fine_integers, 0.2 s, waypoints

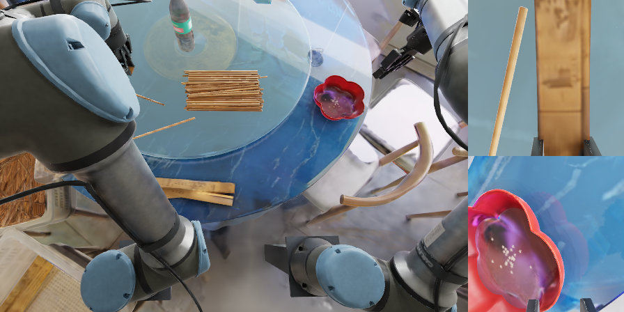R 592 -514 110, -18 44 -88, 33 -82 -47, 32. L 640 343 90, -4 2 -100, 99 -14 -4, 30. Camera 77 0 753, 34 -2 -94, -2 -100 1
59154,-51356,10960,-26051,-5144,1363,3173,63956,34255,8983,-23403,-20342,324,3011

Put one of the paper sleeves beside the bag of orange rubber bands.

59168,-51328,11038,-26069,-5242,1347,3239,63835,34395,4943,-23379,-20319,360,3
